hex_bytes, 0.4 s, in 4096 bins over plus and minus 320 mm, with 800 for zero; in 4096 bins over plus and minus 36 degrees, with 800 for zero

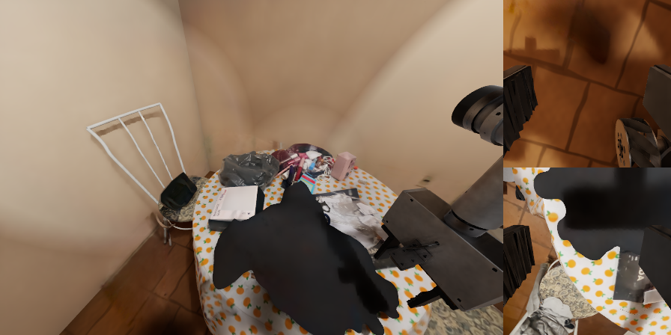R 284 363 139, 0 100 0, -15 0 99, 72. L -447 908 48, 0 97 23, 100 1 -4, 72. Base. Camera 510, 0 60 80, 100 0 0

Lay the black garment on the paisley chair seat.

9198998B56F680D7F427C800800800800800800002800800800
